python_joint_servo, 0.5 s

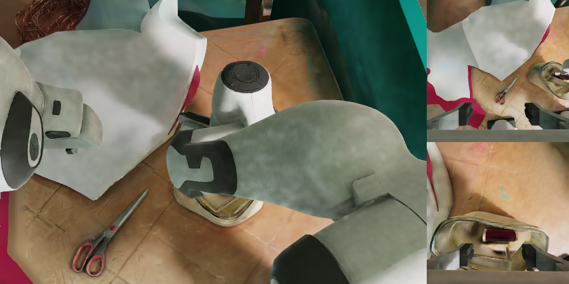R joints 13 -11 0 -168 11 151 79, 307 -124 143, -11 7 -99, -52 -86 -1, 64. L joints -3 -39 -1 -160 0 121 49, 323 176 312, -1 1 -100, -14 -99 -1, 71. Camera -5 -40 1053, 37 -6 -93, -17 -99 0
right.servo_j([0.230, -0.190, -0.009, -2.926, 0.197, 2.636, 1.377])
right.gripper.move(0.064)
left.servo_j([-0.054, -0.674, -0.024, -2.792, -0.006, 2.104, 0.858])
left.gripper.move(0.071)

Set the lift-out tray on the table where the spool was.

right.servo_j([0.144, -0.408, -0.036, -2.870, 0.090, 2.357, 1.378])
right.gripper.move(0.066)
left.servo_j([-0.153, -0.653, -0.033, -2.824, -0.017, 2.156, 0.992])
left.gripper.move(0.064)
